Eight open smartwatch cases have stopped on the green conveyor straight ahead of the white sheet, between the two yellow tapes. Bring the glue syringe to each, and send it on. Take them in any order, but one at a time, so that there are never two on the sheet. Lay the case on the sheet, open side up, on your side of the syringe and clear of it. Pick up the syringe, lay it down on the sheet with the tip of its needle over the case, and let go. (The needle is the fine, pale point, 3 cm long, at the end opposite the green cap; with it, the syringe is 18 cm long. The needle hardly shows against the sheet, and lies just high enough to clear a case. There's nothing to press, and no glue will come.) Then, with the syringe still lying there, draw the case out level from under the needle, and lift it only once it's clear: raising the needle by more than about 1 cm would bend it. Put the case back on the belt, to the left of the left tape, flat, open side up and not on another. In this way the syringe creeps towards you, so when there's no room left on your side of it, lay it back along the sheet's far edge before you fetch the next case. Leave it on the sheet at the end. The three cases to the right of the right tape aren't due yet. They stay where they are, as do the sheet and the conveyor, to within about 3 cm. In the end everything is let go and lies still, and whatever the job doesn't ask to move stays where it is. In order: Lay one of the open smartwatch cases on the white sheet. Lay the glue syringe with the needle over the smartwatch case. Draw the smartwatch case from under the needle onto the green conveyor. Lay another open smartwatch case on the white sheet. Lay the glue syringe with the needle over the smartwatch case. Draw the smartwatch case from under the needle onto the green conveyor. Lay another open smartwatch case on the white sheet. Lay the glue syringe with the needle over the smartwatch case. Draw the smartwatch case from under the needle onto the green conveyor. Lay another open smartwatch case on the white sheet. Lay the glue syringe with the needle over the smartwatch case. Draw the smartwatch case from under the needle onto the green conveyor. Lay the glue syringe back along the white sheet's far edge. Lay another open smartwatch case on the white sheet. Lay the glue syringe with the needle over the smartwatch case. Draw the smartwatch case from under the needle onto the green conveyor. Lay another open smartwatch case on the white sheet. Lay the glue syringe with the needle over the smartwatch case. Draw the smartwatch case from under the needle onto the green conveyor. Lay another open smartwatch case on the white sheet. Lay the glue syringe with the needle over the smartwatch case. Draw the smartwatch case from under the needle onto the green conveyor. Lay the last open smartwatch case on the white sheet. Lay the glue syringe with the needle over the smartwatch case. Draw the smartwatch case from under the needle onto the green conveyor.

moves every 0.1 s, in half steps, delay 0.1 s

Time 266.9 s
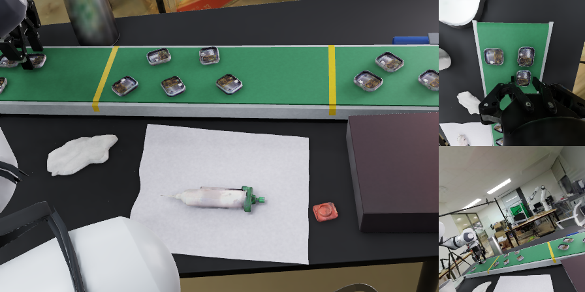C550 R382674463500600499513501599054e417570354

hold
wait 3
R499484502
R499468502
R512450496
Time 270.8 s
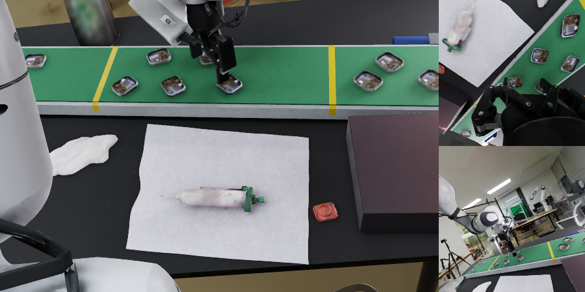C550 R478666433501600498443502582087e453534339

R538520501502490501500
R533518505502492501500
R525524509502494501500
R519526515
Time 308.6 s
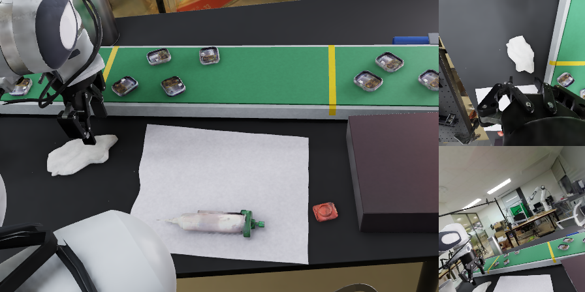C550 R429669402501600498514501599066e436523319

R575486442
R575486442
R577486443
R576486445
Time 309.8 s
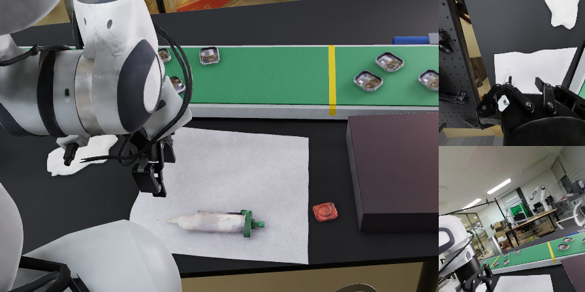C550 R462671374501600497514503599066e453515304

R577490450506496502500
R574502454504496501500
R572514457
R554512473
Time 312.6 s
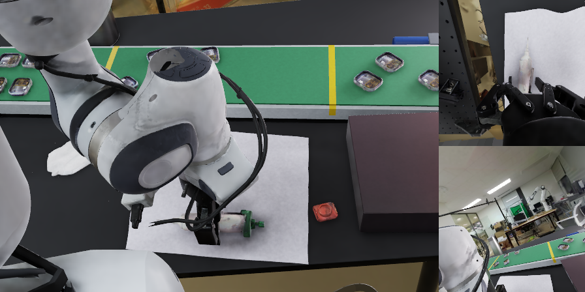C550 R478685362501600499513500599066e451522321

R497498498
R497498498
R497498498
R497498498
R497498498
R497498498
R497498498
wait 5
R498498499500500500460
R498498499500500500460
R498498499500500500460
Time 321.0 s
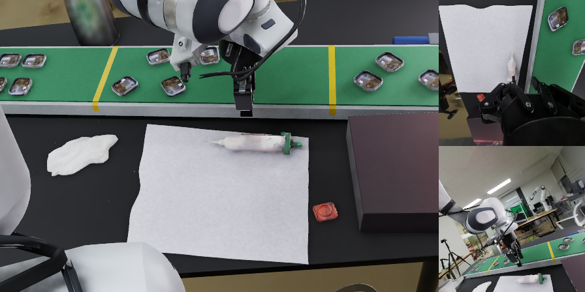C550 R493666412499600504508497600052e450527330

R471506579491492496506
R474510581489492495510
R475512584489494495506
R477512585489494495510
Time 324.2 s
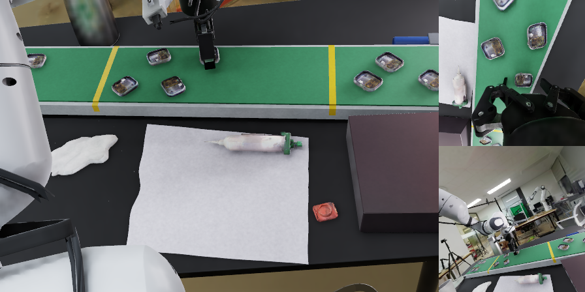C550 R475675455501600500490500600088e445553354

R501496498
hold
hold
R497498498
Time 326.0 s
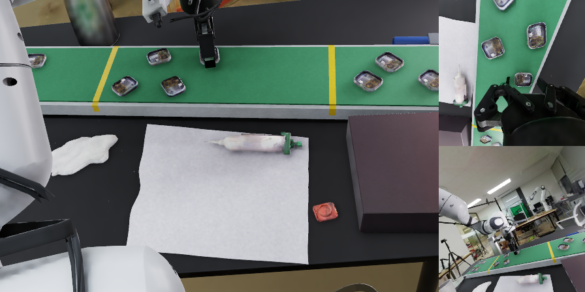C550 R476675455501600499490501600067e445553354

R501502496500500500460
R501500496500500500460
R499500497500500500460
R499500497500500500460
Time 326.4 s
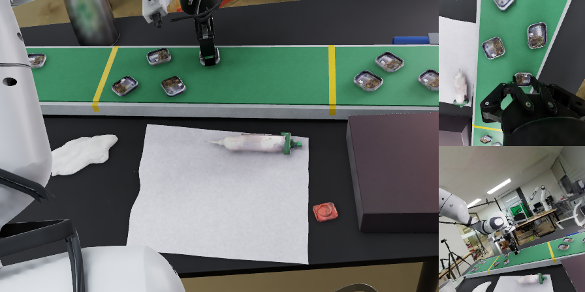C550 R476675455501600499490501600046e445553354

R500500500500500500460
R500500500500500500460
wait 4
R498476499
R499452497
R496442473500502500490
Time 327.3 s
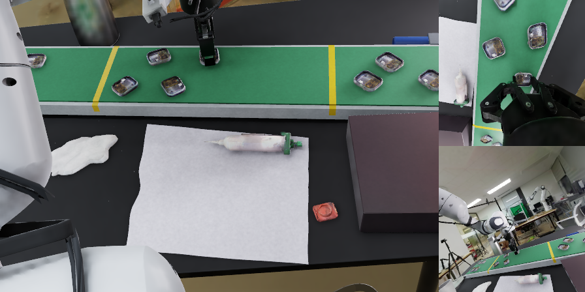C550 R475674455500600499490501600046e445552353

R494440448500506500490
R492462418500510500490
R490480400498512499490
R492496393501512498490
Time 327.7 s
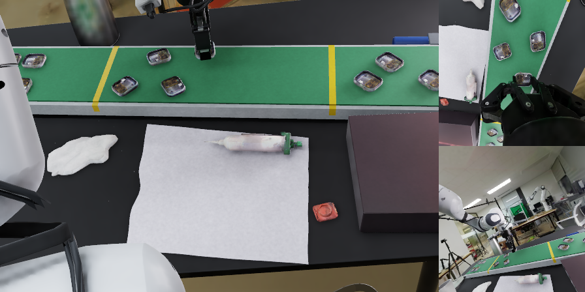C550 R474667449499600499492501600046e444545349

R492504393502512497490
R494504395504512498490
R495502396504514498490
R497498400505514496490
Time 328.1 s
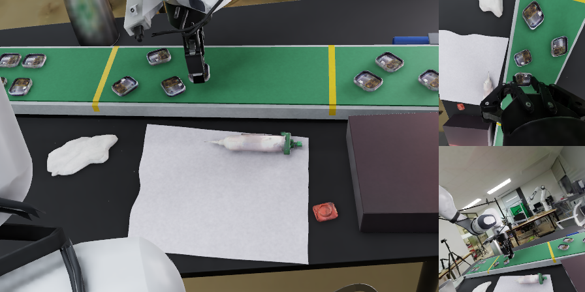C550 R471669434499600497496503600046e443537341

R498496402505514496490
R498494402505514496490
R497494404507514497490
R499494405507514497490
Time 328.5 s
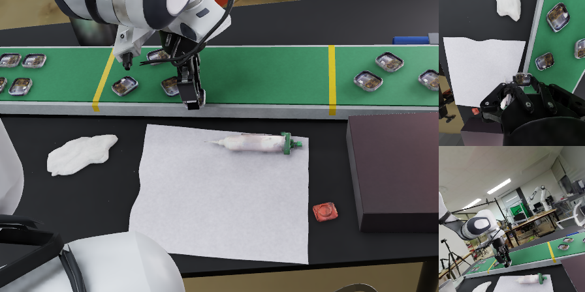C550 R469670418499600496502504600046e443530333

R497494407507514497490
R500504411507516497490
R500514418507518497490
R505510446507514497490
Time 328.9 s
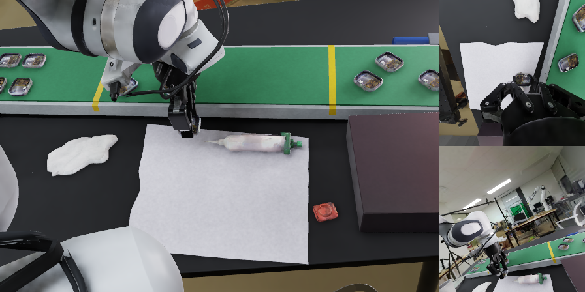C550 R467672403499600496507504600046e443525326

R508524467507510497490
R511530483508508498490
R510536492508508498490
R511532502508506498490
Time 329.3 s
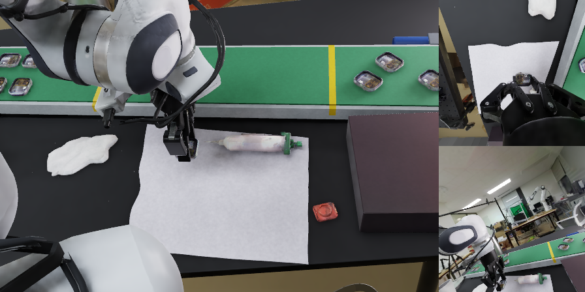C550 R466676394499600496511504599046e444523324

R517534511507504497490
R521534519507502497490
R523534523507502497490
R523532523507502497490
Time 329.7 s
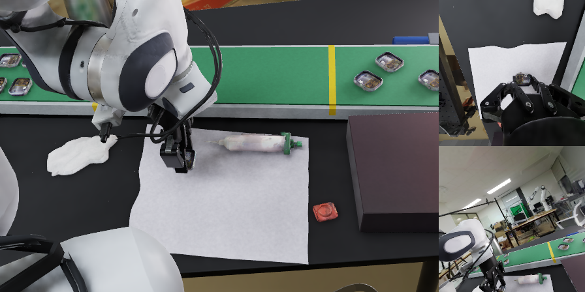C550 R465680392499600497512503599046e443524325

R525530524507502497490
R524524526507502497490
R523524527506502499490
R522524529
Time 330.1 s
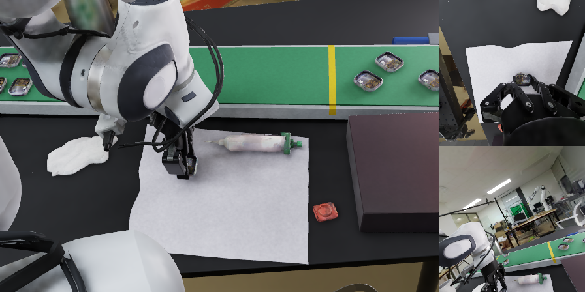C550 R465683391499600497512503599046e443526328

R522522532506502499490
R524518533505502496490
R524514533505502496490
R522512532507502497490
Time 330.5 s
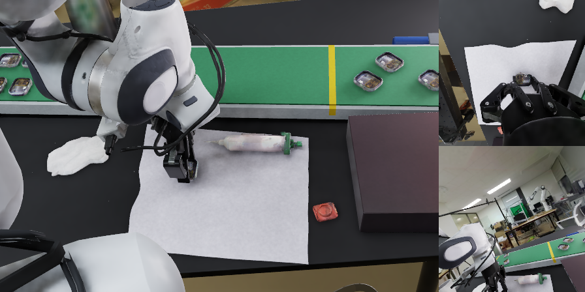C550 R465685391499600497511503599046e443527329

R521510533507502497490
R521508533507502497490
R518508527
R514508519
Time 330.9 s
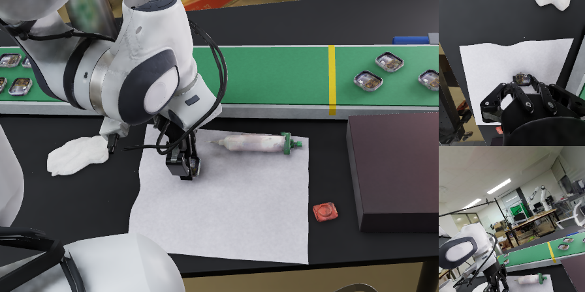C550 R466685393499600499512501599046e443528331

R508506510
R502502504
hold
R497496498
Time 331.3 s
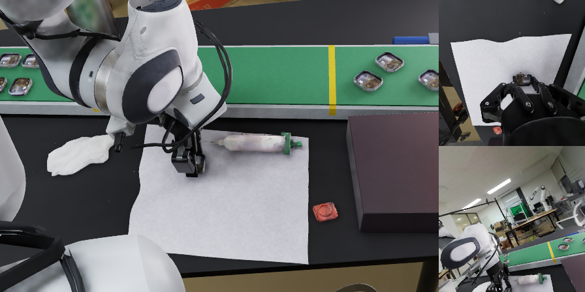C550 R468686395500600499512501599046e443529333

R497496498
R497496498
R498496496
R498496496
R498496496
R498496496
R498496496
R498496496
R498496496
R498496496
R498498496
R498498496
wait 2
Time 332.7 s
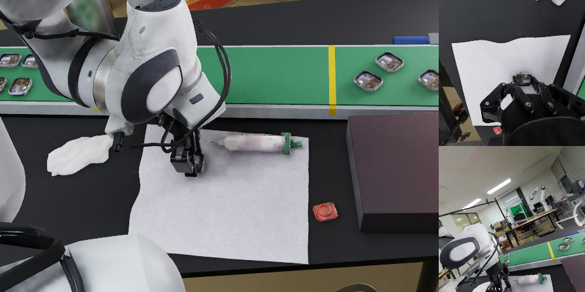C550 R468686395500600500512500599046e443529332

hold
hold
hold
R500500500500500500515
R500500500500500500515
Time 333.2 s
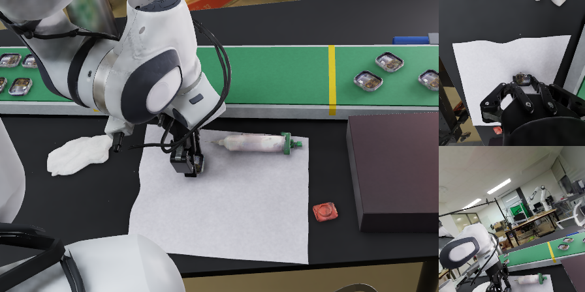C550 R468686395500600500512500599046e443529332

R500500500500500500515
R500500500500500500510
hold
hold
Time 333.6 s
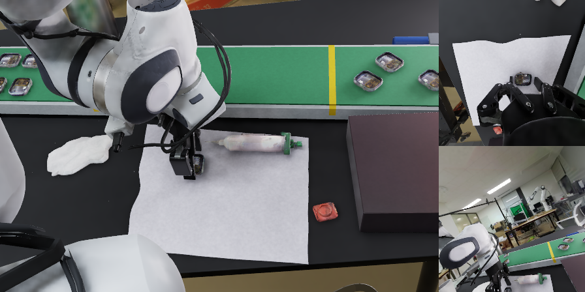C550 R468686395500600500512500599061e443529332

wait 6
R500484500
R500468500
R513446502
R525430502
R550440505
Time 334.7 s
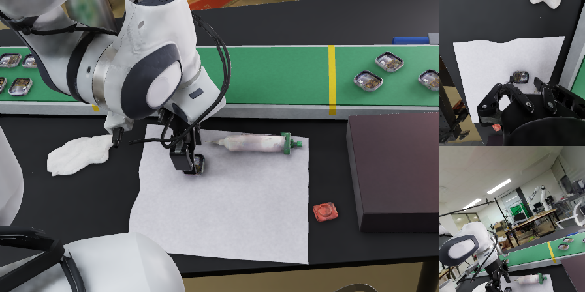C550 R469682396500600501511499599061e443527330

R568456507494504501500
R583478510494504501505
R593492516493502500505
R600500524494500498506
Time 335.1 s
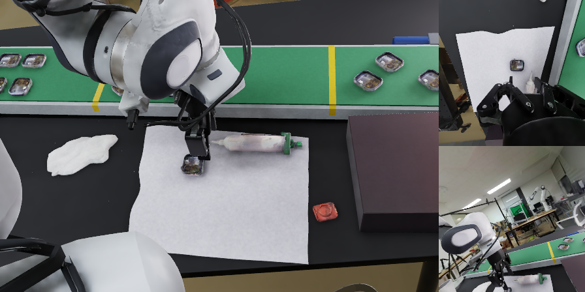C550 R477675397500600502513498599064e446524326

R602504527494500498500
R580510525494500498500
R568524521491498499500
R556534521493498500500
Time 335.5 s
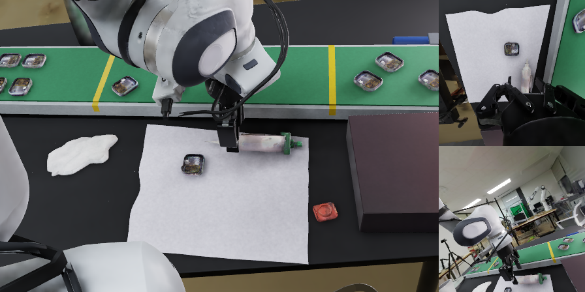C550 R489674400500600503515498599068e450525328

R549540521493498500500
R538538518493500500500
R526540515
R514540514
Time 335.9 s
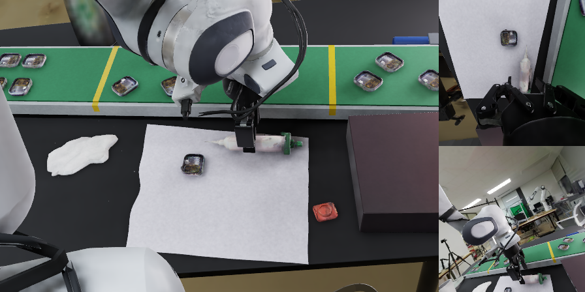C550 R495677401501600501514499599068e452528332

R508540513
R508538513
R511536512
R514534512
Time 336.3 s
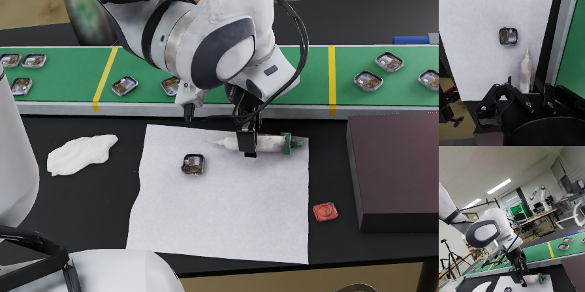C550 R495681401500600500515500599068e452531335

R514534512
R514528514
R514522514
R514518514
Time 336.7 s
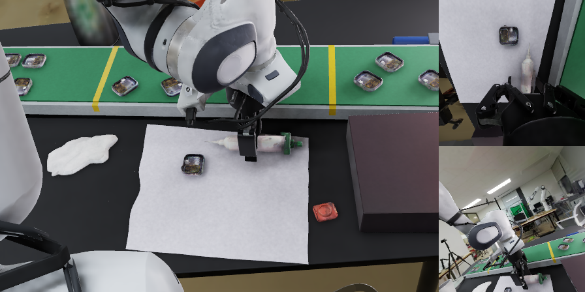C550 R495683401499600499515501599068e452532337

R513516513
R513516513
R513516513
R512514511
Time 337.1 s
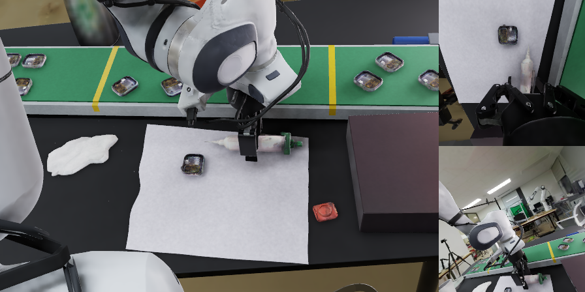C550 R496683401499600499514501599068e452533337

R509512508
R504506505
R501502503
hold
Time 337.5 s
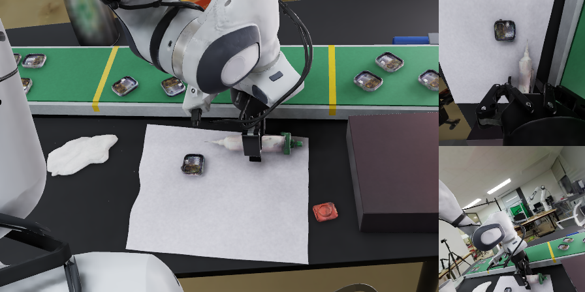C550 R497686402500600499514501599068e453534339

R498496499
R499496497
R499496497
R499496497
R499496497
R499496497
R499496497
R499496497
R498496496
R497496498
R497496498
R498496496
R498498496
R498500496
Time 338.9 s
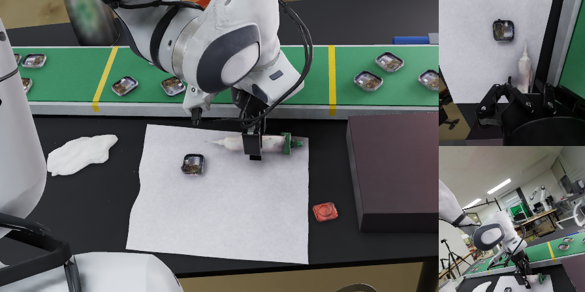C550 R497685403500600499514501599068e453535340

R498500496
hold
hold
hold
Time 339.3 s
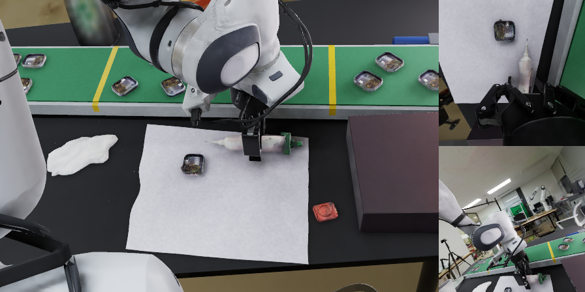C550 R497685402500600499514501599068e453534339

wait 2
R500500500500500500460
R500500500500500500460
R500500500500500500460
R500500500500500500460
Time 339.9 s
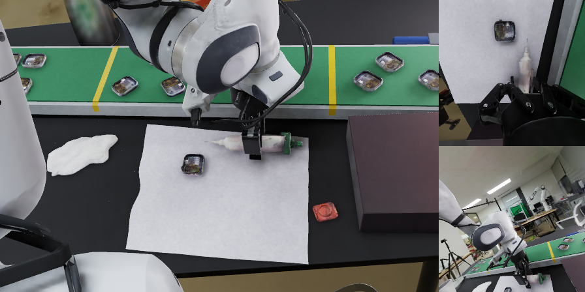C550 R497685402500600499514501599048e453534339

R500500500500500500460
R500500500500500500461
R500500500500500500470
R500500500500500500473
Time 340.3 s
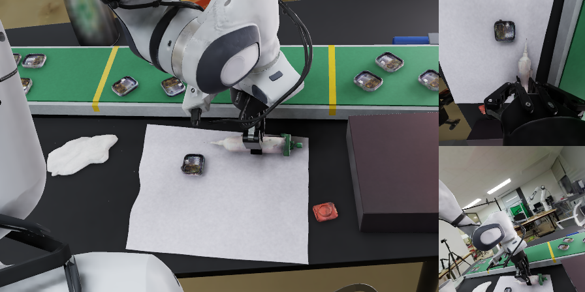C550 R497685402500600499514501599027e453534339

R500500500500500500474
R500500500500500500474
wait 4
R498480499
R499462497
R494452477
R487448455500498500490
R485460454
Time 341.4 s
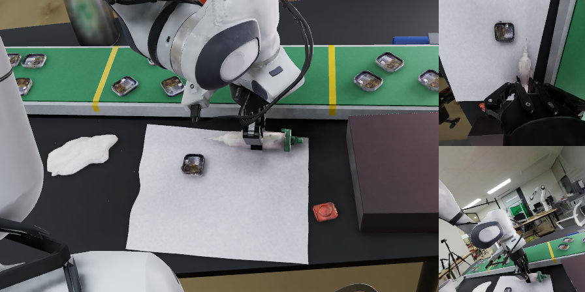C550 R497682402500600500514500599027e452532337

R483480450
R486498452497498501490
R491508456
R496512466
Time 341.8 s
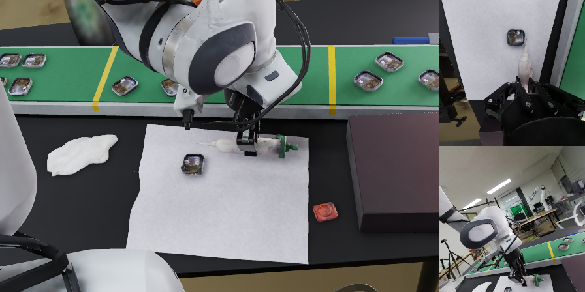C550 R494679395498600500514500599027e452528331

R498514482
R499516494
R499516502
R502520504
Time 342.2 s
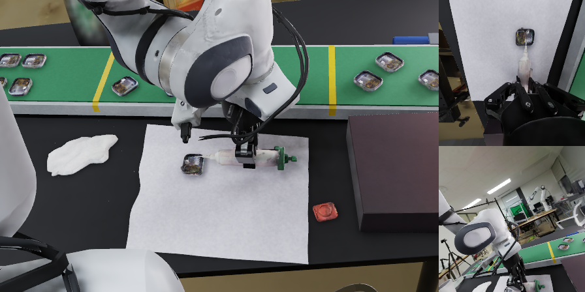C550 R493681391499600499512501599027e452528331

R507524504
R509528504
R511526505
R511522505
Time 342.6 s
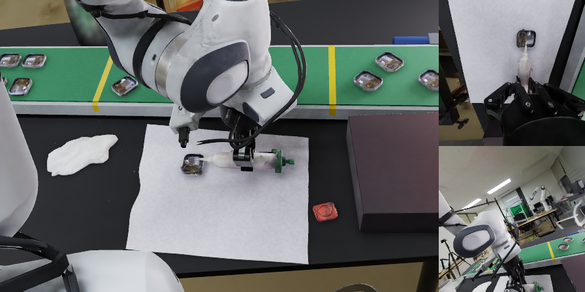C550 R492682391499600499512501599027e452528332

R512516508
R511512509
R511512509
R511512509
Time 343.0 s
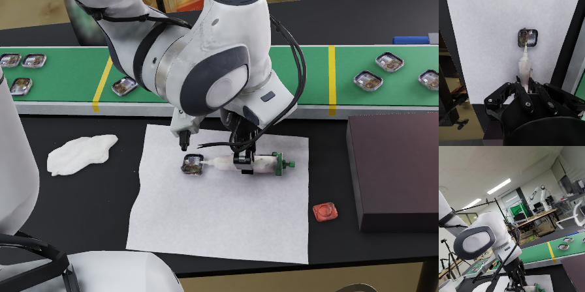C550 R493684391499600499512501599027e453529333

R511510509
R508508510
R506506509
R503502507
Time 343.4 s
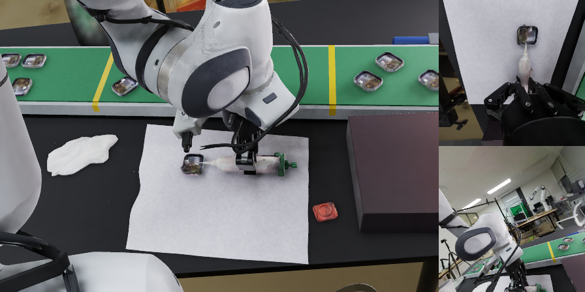C550 R494685391500600499513501599027e453530334

hold
hold
hold
hold
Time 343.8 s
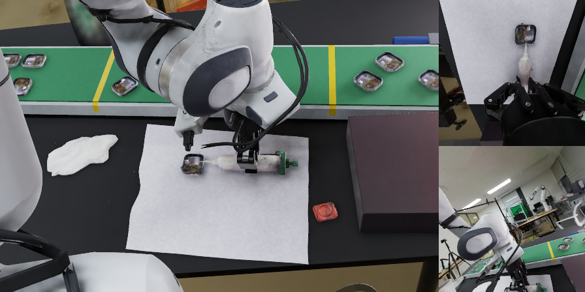C550 R494685392500600499513501599027e453530334

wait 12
R497498498500500500534
R497498498500500500534
R497498498500500500534
R497498498500500500526
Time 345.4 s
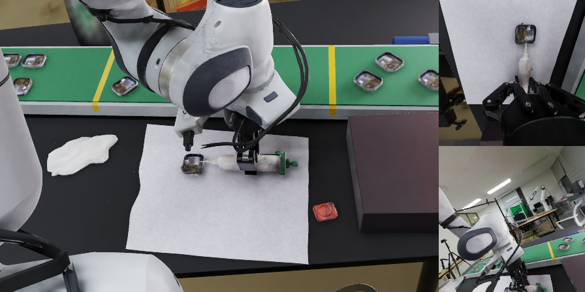C550 R494685392500600499513501599038e453530334

R497498498500500500517
R497498498500500500509
hold
hold
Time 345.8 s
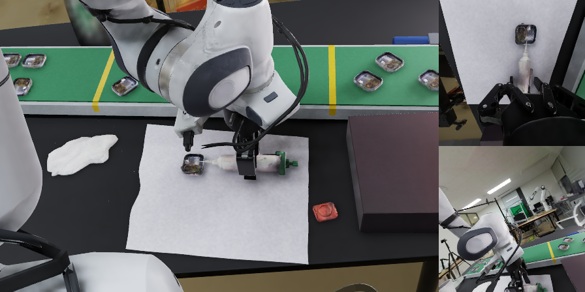C550 R494685392500600499513501599060e453530334

hold
hold
hold
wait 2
R479498503500500500512
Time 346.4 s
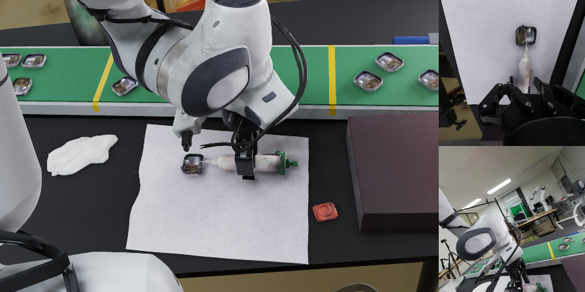C550 R493685392500600499512501599060e453530334

R456496504500500500512
R430494508500500500526
R415494508501502498517
R433496506499502497516
